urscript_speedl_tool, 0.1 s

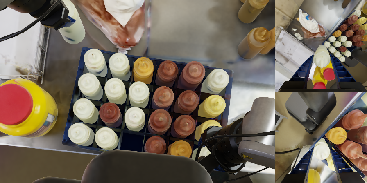R 189 1015 23, -21 97 -15, -58 1 82, 55. L -162 771 327, 22 97 14, 57 -1 -82, 55. Camera 1169, 0 98 19, 100 0 0

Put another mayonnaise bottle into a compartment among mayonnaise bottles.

speedl(in_tool([0.057, -0.005, -0.195, 0.00, 0.00, 0.00]), a=5) # right
rq_move(153) # right
speedl(in_tool([0.000, 0.000, 0.000, 0.00, 0.00, 0.00]), a=5) # left
rq_move(153) # left
